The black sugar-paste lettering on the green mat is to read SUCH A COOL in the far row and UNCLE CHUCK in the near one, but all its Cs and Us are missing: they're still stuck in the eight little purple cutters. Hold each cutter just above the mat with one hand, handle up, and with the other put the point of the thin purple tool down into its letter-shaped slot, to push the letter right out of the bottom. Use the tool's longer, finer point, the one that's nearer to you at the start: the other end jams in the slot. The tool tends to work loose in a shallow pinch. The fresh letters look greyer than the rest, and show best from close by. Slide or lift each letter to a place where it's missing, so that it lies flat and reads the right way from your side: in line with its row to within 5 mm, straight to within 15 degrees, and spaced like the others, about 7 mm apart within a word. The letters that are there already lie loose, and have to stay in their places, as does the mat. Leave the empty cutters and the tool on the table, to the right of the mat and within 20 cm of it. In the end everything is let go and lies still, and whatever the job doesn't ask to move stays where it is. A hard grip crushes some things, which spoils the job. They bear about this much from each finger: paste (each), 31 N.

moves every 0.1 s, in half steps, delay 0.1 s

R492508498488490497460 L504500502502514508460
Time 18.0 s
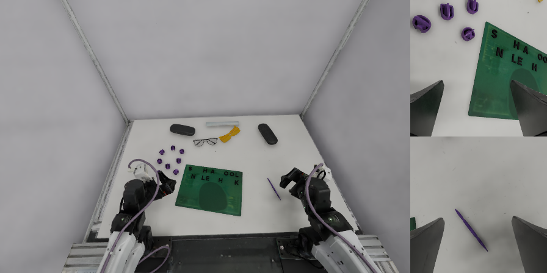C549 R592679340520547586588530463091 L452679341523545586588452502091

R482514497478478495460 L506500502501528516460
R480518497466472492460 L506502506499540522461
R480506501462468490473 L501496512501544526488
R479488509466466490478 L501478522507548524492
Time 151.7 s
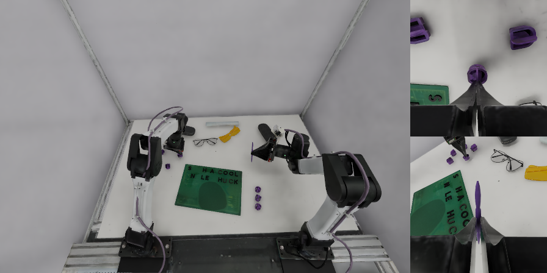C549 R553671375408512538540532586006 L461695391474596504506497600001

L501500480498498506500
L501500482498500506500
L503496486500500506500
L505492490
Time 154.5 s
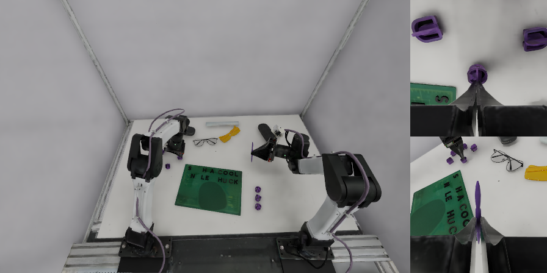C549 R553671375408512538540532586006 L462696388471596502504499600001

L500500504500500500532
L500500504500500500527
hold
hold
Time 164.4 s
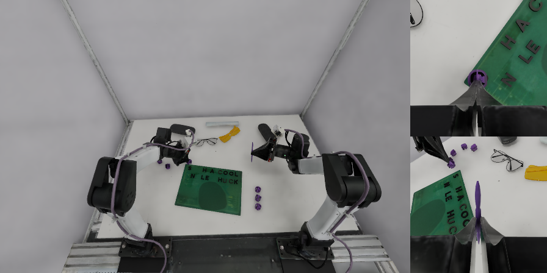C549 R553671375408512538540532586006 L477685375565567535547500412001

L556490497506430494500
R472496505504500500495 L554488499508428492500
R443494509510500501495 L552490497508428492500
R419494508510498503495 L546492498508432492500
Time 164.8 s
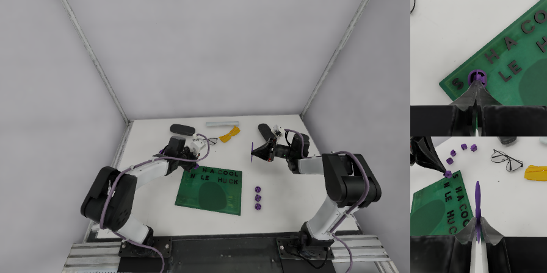C549 R552670375408512538540531586006 L486685369553569550568501427001

R406500503510496503495 L540492500508436492500
R416500506508498502495 L532490504510442493500
R419498508510500503495 L530490500510444493500
R417496510510500505495 L532492496510446493500
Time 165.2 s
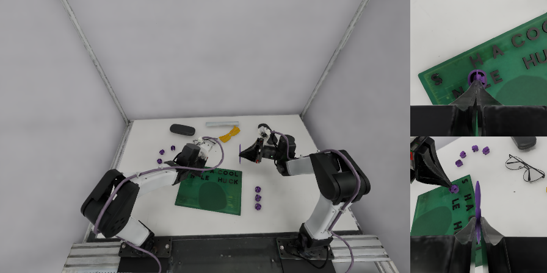C549 R537672373406510532534529589006 L492686364539569560583501444001

R417492512512498505495 L534492494510448493500
R415486514514498505495 L538494492508452492500
R413478515516496505495 L542494492508454492500
R415476518516498507495 L546494496508458494500
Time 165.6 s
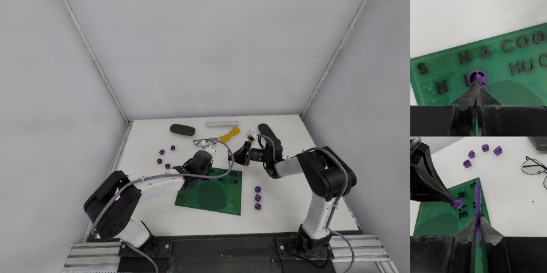C549 R524674371404510527529529591006 L498685359529567568592501460001

R419480514516496507495 L556492503510464493500
R429484510516498507495 L556490507511470491500
R443484511514500507495 L552492511511474491500
R464486506512502507495 L535504514508480492500
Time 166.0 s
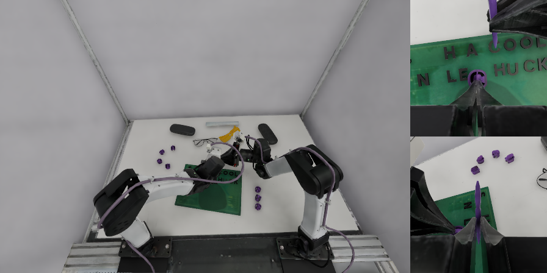C549 R511675370403508522523526594006 L504686356522566572596501471001

R478490505512504507495 L523514517508484494500
R490496503510506505495 L515520517508488496500
R494498502508506504495 L515516517508490496500
R496504498504504502495 L515516515508492496500
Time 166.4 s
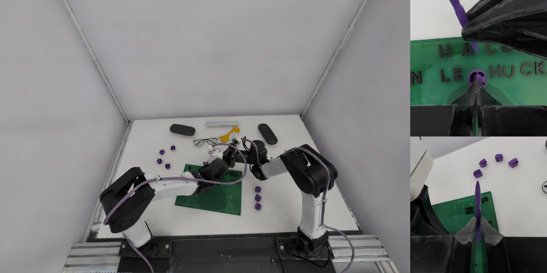C549 R508675369403505522522523595006 L506687356519566573597500475001

R496510494 L513518513508494496500
R498516492 L511522511506494498500
R497518490498504500495 L510528509506494500500
R499516490 L506528506504494500500
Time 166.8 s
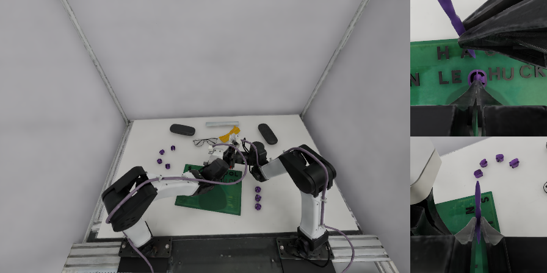C549 R508676368403505522522523595006 L507688356519566573597500475001

R498508496 L506524506506494500500
L508518506506494498500
L510514509506494498500
L510514509506494498500
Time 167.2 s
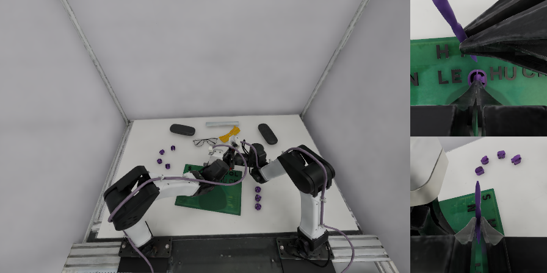C549 R507677367403506522522523595006 L506690356518566573597500475001

L508514508506494498500
L508512506506494500500
L506506504504496498500
L504498504
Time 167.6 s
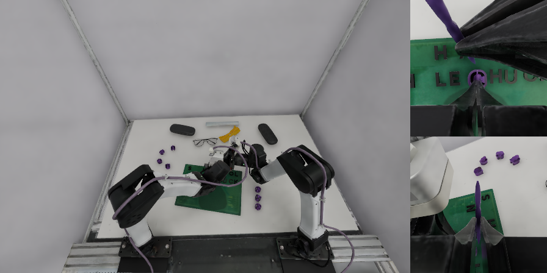C549 R507678367403505523524523594006 L507692357517565574597501477001

L502496504
hold
hold
hold
